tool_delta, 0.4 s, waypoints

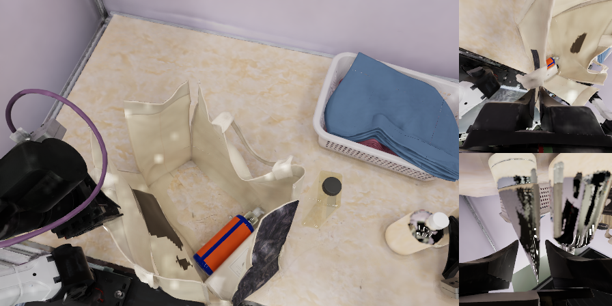R 479 681 190, -26 33 91, -96 -14 -22, 60. L -175 537 167, 29 84 46, 83 -46 32, 6. Camera 801, 1 89 45, 100 -2 0

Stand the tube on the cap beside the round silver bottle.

R451506442522507486501 L500502501500500500494
